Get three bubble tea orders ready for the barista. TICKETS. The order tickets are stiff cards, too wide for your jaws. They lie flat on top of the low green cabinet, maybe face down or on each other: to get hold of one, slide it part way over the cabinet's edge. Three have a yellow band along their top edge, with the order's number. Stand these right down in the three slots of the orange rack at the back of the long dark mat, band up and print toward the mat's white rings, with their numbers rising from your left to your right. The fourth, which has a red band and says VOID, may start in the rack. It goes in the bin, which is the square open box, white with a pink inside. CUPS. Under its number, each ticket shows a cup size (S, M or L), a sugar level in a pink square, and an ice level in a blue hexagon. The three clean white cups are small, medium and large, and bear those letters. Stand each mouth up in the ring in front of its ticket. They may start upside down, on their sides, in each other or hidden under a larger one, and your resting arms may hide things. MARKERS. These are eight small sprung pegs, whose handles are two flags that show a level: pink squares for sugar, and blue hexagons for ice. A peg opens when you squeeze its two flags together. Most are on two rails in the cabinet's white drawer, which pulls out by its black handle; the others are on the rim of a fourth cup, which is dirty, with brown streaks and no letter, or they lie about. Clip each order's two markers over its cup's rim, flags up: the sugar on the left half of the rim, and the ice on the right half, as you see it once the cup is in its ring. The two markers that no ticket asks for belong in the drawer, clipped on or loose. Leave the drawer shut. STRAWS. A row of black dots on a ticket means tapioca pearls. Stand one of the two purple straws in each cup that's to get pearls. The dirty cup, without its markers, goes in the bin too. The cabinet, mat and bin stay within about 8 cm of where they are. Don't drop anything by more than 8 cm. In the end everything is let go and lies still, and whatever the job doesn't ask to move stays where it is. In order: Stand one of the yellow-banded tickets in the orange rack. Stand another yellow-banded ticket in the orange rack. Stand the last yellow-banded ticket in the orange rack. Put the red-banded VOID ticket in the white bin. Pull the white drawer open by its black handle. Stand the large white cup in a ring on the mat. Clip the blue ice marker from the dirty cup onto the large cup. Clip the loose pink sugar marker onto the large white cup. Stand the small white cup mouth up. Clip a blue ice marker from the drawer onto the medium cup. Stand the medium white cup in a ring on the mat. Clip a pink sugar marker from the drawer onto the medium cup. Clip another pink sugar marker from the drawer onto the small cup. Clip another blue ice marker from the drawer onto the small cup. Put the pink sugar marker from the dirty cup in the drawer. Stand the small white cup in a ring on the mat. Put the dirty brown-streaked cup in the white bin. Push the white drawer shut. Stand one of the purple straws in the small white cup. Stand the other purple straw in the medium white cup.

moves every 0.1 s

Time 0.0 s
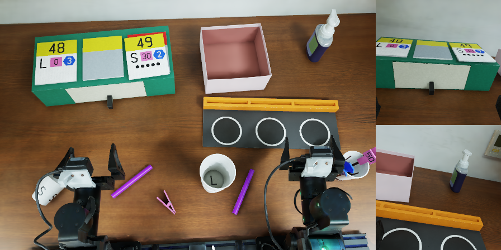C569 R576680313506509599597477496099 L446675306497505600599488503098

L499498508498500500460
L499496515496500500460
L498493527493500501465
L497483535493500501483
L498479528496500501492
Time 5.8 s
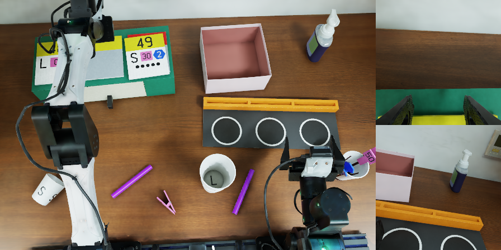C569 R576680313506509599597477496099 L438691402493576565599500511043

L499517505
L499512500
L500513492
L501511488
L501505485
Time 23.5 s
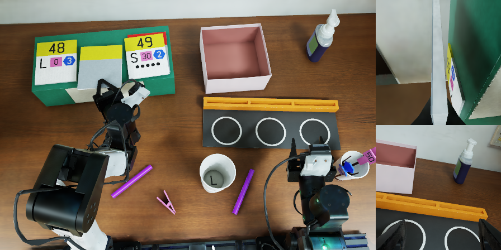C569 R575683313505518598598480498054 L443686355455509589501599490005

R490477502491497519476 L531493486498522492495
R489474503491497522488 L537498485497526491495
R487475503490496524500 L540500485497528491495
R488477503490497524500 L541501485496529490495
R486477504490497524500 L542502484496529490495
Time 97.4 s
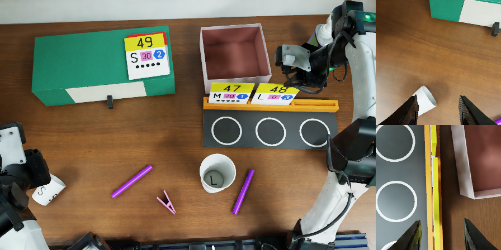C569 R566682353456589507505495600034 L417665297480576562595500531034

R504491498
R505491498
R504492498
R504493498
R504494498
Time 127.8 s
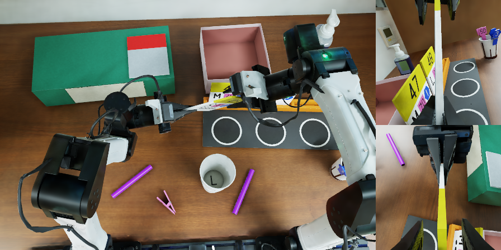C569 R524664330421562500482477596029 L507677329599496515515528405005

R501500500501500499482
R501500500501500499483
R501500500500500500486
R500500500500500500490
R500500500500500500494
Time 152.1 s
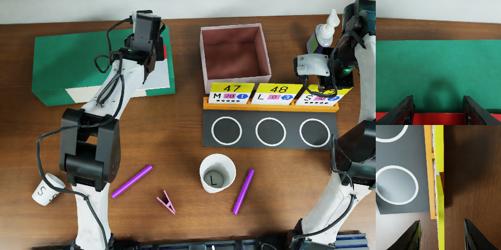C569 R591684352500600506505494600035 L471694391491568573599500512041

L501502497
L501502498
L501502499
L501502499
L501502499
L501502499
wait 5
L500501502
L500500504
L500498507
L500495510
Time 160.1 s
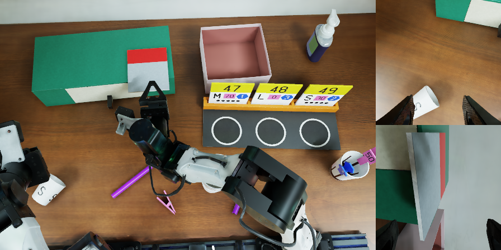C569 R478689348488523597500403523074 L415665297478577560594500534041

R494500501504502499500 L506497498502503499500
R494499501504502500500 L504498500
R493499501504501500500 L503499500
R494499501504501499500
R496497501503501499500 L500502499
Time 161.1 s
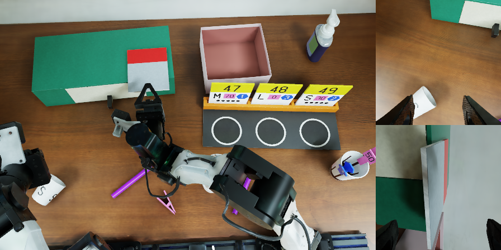C569 R476691348489519598499402519074 L417664297480576562595499531041

R499494501
R499496500
R500498500
hold
hold
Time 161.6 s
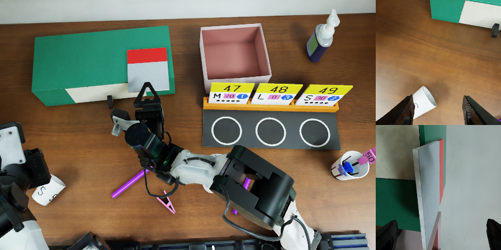C569 R475690349490518598499402518074 L417664297480576562595499531041

hold
R499501506
R498502512
R497503517
R498505519
R501505519
R501505514
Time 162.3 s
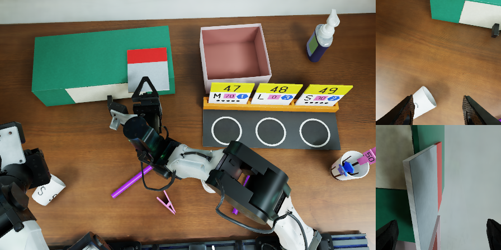C569 R474690353490517598500401517074 L417664297480576562595499531041

R500504511
R499505511
R499505513
R500505514
R501505514
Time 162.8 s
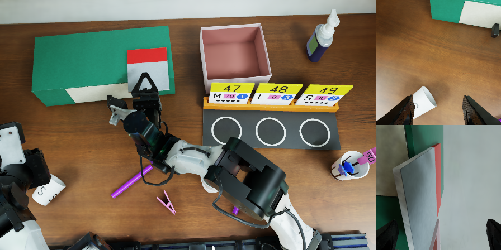C569 R473690357490517598501401517074 L417664297480576562595499531041

R501505510
R501506507
R500506505
R500506505
R501505505
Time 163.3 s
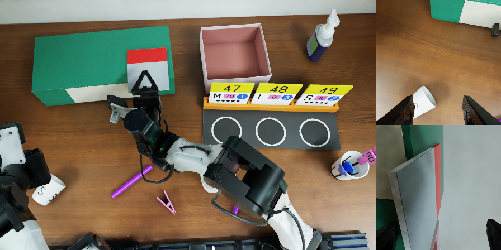C569 R473691358490517598501401517074 L417664297480576562595499531041

R501505504
R502504504
R501502502
hold
hold
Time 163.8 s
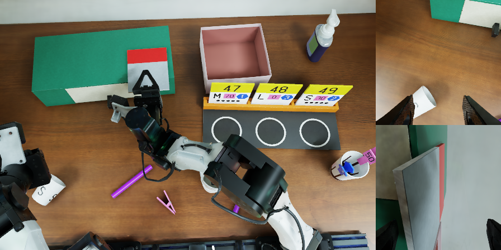C569 R474692359489518598500402518074 L417664297480576562595499531041

R500500500500500501491
R500500500500501501491
R500500500500501501482
R500500500500501500482
R501500500500501501482
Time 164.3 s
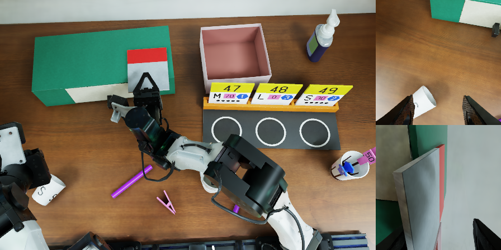C569 R473692359489518598499402518048 L417664297480576562595499531041

R501500500500501501482
R501500500500501501482
R501500500500501501482
R501500500500501500482
R501500500500500500484
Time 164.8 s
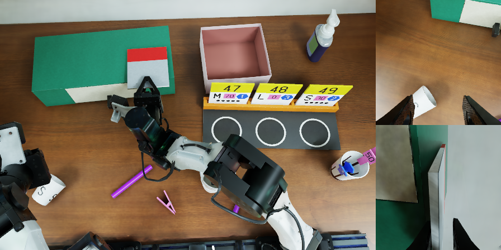C569 R473692359489519598500402519013 L417664297480576562595499531041

R500499500501500500488
R500499500501500500491
R500499500500500500495
R500499500500500500495
R500499499500500500495
R500496500
R500493500
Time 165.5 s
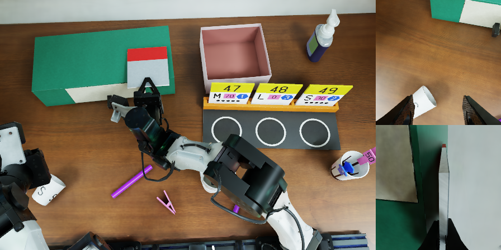C569 R474692359489518598500402519005 L417664297480576562595499531041

R500488500
R500484499
R500479499
R501475499
R501476498
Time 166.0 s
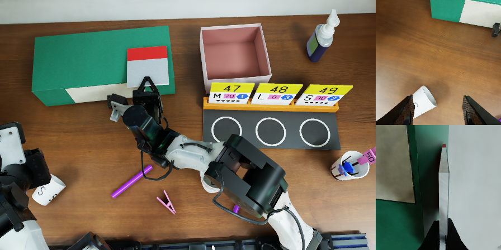C569 R473691359490520597498402520005 L417664297480576562595499531041

R501477498502500502495
R501478498502500503495
R501478499502500503495
R500478499502499503495
R500478499502499503495
R500480499502499503495
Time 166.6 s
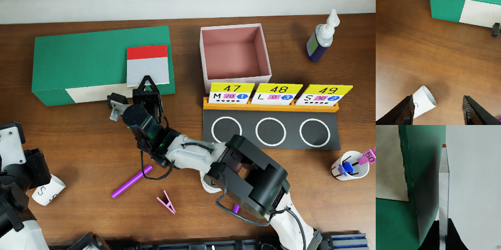C569 R474689359490519598499402519005 L417664297480576562595499531041

R500484499
R500493499
hold
R499505499
R499505499
R500504499
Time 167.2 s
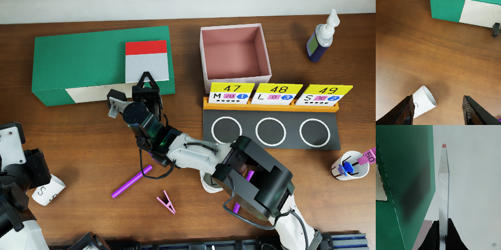C569 R474685359489518598501402518005 L417664297480576562595499531041

R500504499
R500504499
R501504499
R501504499
R501504499
R501504499
R501503500
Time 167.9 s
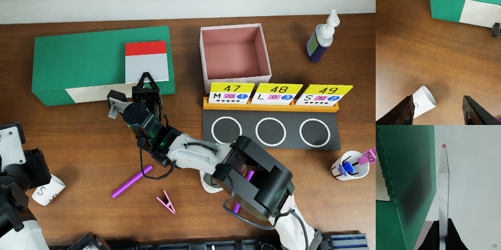C569 R473685359489518598500402518005 L417664297480576562595499531041

R501502500
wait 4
R513497507496500499495
R525493513491500499495
R525488514493501501495
R527476517494501506495
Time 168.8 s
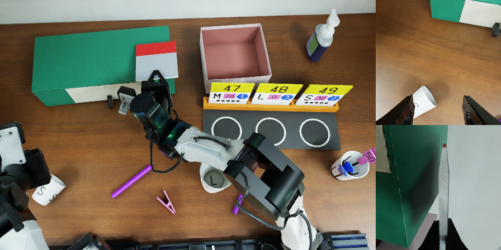C569 R481686362491528596494404527005 L417665297480576562595499531041

R528479516491500505495
R531481518489500504495
R521480515494500507495
R519476517494500507495
R521476518492499506495
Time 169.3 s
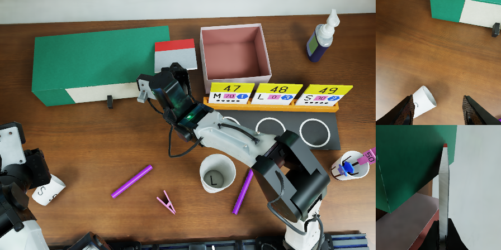C569 R494684367493543590492410543005 L417665297480576562595499531041

R527471522490499506495
R521476519494500506495
R519476519495500506495
R520477519493499505495
R526473522491499504495
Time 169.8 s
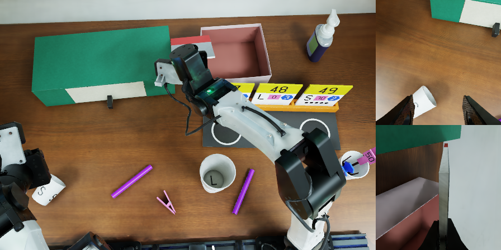C569 R507682373494558581492419558005 L417665297480576562595499531041

R521476519495500505495
R518473521496499505495
R520477520493497504495
R526476524491497503495
R518483522495498503495
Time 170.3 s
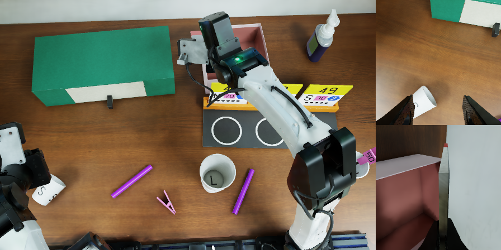C569 R521673379495567574496426567005 L417665297480576562595499531041

R517495523493498502495
R519508521488497500495
R522509524487497500495
R528508527489498500495
R528508527490498500495
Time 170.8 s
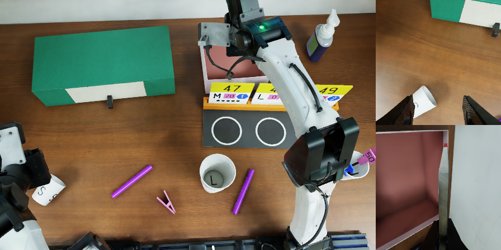C569 R533672385496579561495439579005 L417665297480576562595499531041

R519515523492497501495
R513521520494497501495
R504528512495497501495
R498530508497497501495
R496535506498498501495
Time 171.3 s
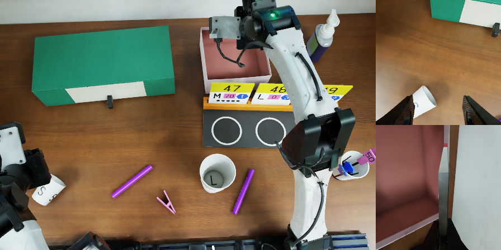C569 R538678391494582558495442581005 L417665297480576562595499531041

R498544502496498500495
R499541500497499499495
R500533500
R501527499
R500515500
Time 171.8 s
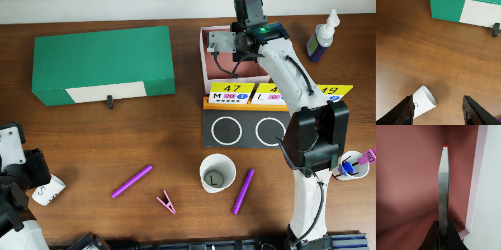C569 R538692390494583555493445583005 L417665297480576562595499531041

R500510501
R500509502
R500511501
R501512500
R500510501
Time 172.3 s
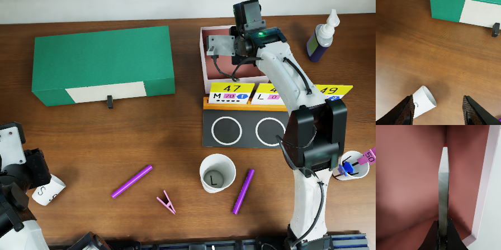C569 R538696390494583555493444583005 L417665297480576562595499531041

R500511501
R500510501
R500508501
R501506500
R500505501
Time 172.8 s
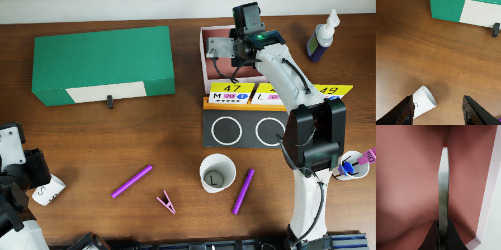C569 R538698390494583555493444583005 L417665297480576562595499531041

R500504501
R500503501
R500503502
R501503501
R501503501
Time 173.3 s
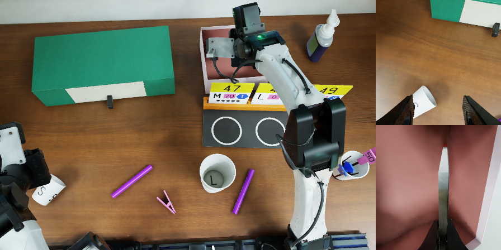C569 R538698391494583556493444583005 L417665297480576562595499531041

R501504501
R501504500
R501504500
R501504500
R501504500
R500503500
R500503500499500500531
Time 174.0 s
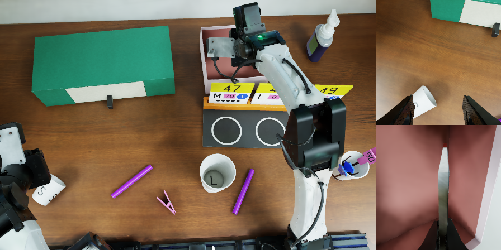C569 R538698391494583556493444583010 L417665297480576562595499531041

R499503500499500500531
R499503500499500500520
R499503500
R499503500
hold
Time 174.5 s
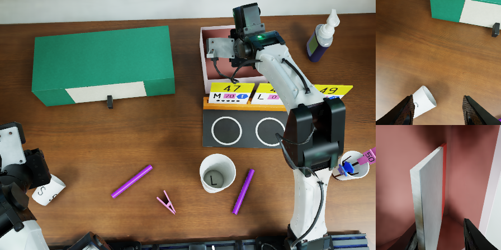C569 R538699391494583555493444583035 L417665297480576562595499531041

R499495498
R500488496501500501500
R500479494503500501500
R500471492505500502500
R500458490505500502500
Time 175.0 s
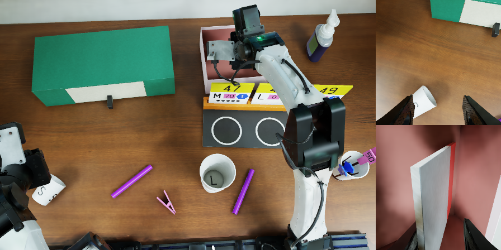C569 R539700389495585553493447585035 L417665297480576562595499531041

R499442491506499502500
R498444495507499503500
R496448503510500503500
R496457504510500503500
R497464503508500502500
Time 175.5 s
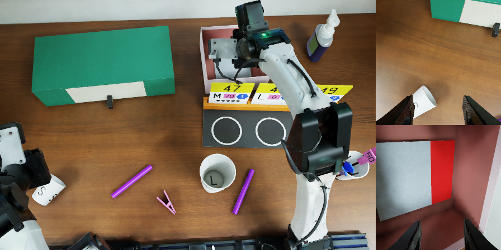C569 R539695386495585552493448585035 L417665297480576562595499531041

R497465503508500502500
R497465503508500502500
R497467503507500502500
R497475503506500502500
R498489501
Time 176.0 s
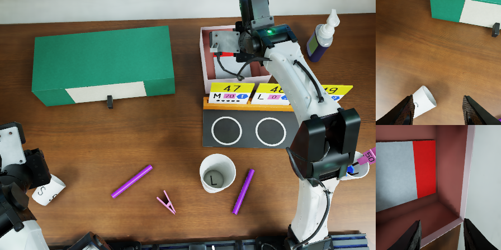C569 R539685387493581558494441581035 L417665297480576562595499531041

hold
R500507499
R500508499
R500507499
R500507499
R501507499
R501507499
R500507499
R500507498
R500507498
R500507499 L506509511500502501492
R500505499 L511519521501503501492
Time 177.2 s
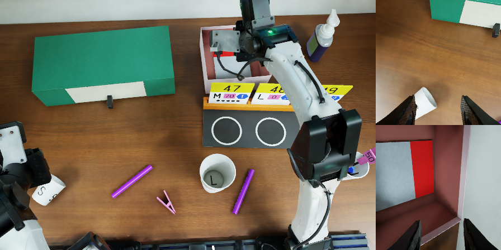C569 R539684387493581559495441580035 L417666299480575563596500530036

R500504500 L511519519
R500504500 L512522519500500499500
R500503500 L512522524501500500500
R500503500 L515527527501500499500
R500503500 L510522518
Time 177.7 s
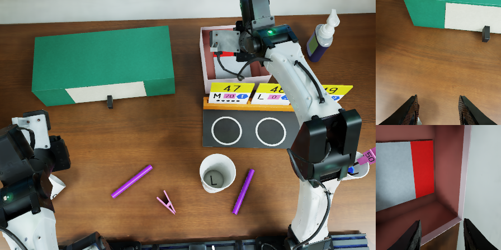C569 R539685387493581559494441580035 L423675309484574565597500524034

R500503500 L510521518500498499500
R500503500 L511522524501499500500
R500503500 L515527528501501500500
R500503500 L512523518
R500503500 L511522517500500500500
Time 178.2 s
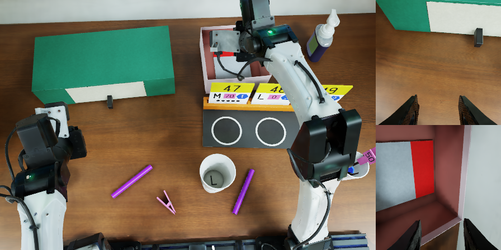C569 R539685387493581559494441581035 L428684319486573567598500521034

R500503500 L512521523
R500503500 L516527527501501500500
L512523518
L512523518500500500500
L513522523501501500500
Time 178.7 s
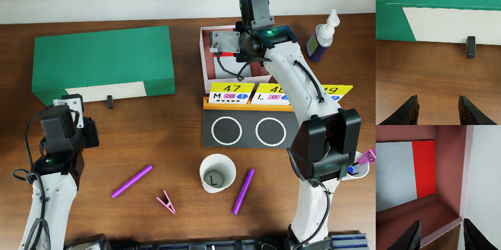C569 R539685387493581558494441581035 L433693329488571569598500517034

L517528527501502500500
L513523517
L513523517499501500500
L513522523501501500500
L516527528501502500500
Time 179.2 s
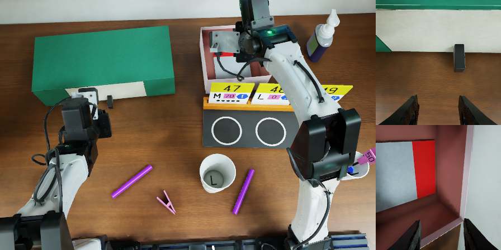C569 R539686387493581558494441581035 L439704339491571570599500513034

L515526527
L513520526502501501500
L510511527503501501500
L508504526504501501500
L506498521504500500500
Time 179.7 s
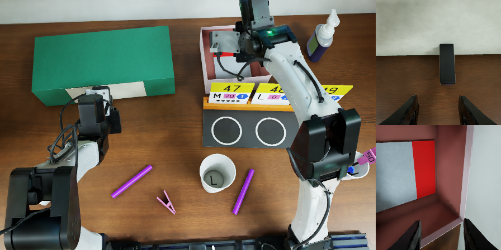C569 R539686387493581558494441581035 L442715345492572569599500511034

L504497519504500500500
L503497519504500500500
L503498519504500500500
L503498518504500500500
L503498517504500500500
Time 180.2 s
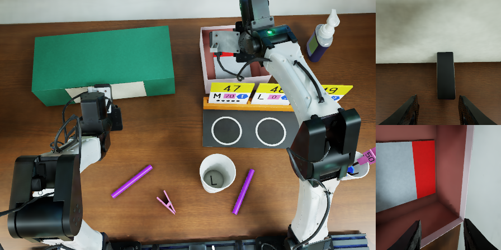C569 R539686387493581558494441581035 L442717348492571570599500511034

L503498517503500500500
L503498517503500500500
L503496516503500500500
L503494514504500500500
L503492512504500500500
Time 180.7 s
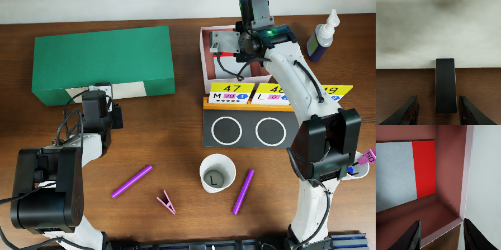C569 R539686387493581558494441581035 L442719350492571570599500511034

L503492511504500500500
L503493511503500500500
L503493510503500500500
L503494509
L503496505
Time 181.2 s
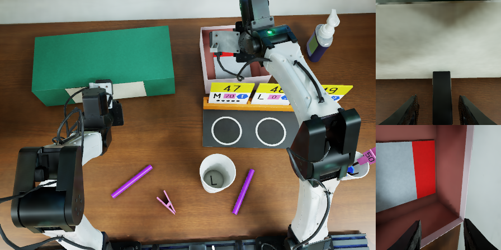C569 R539686387493581558494441581035 L443717353493570571599500510034

L501498503
hold
hold
L500500500500500501492
L500500500500500501492
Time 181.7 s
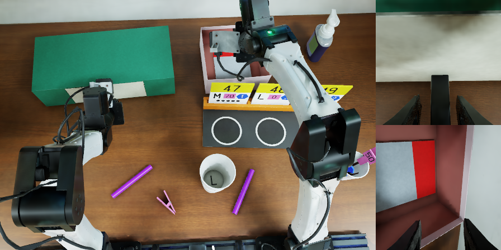C569 R539686387493581558494441581035 L443717353492569572599500511028

L500500500500500500484
L500500500500500500484
L500500500500500500487
L500500500500500500489
L500500500500500500494
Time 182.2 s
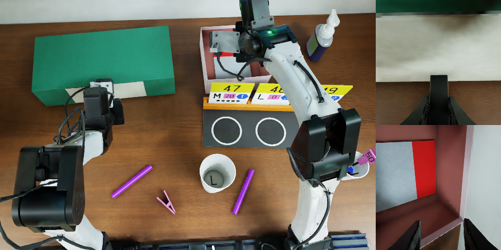C569 R539686387493581558494441581035 L443717353492569572599500511015

L500500500500500500494
L501501488500500500494
L502501477
L504501463
L505502451
